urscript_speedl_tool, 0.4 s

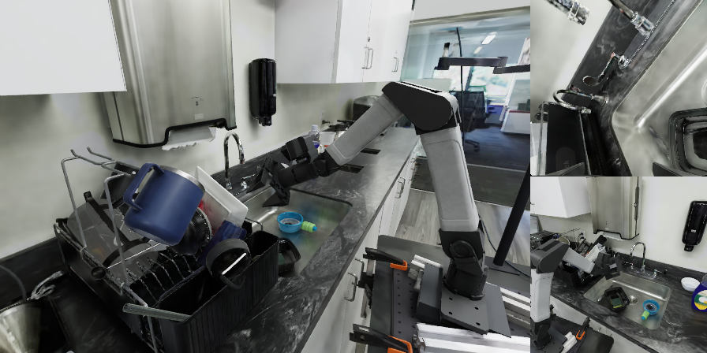R -26 335 710, -76 47 44, 61 75 26, 73. Camera 620, 0 35 94, 100 1 0

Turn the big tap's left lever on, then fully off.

speedl(in_tool([-0.007, 0.007, -0.125, -0.32, -0.19, -0.78]), a=5)
rq_move(0)
